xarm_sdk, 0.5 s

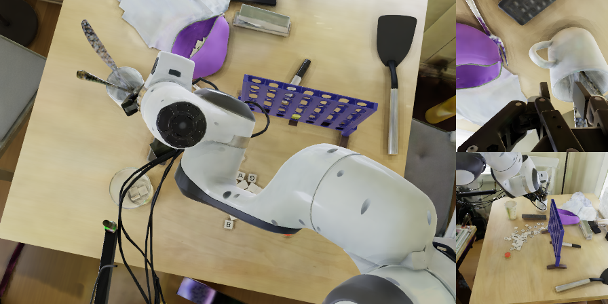R 503 501 141, 29 45 -84, -81 58 3, 31. Camera 297 236 1051, 16 6 -99, 39 -92 1
arm.set_servo_cartesian([502.7, 500.6, 141.0, 178.0, 32.4, -126.8])
arm.set_gripper_position(299)

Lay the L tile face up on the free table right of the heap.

arm.set_servo_cartesian([517.7, 403.8, 58.0, 179.7, 1.7, -134.4])
arm.set_gripper_position(302)
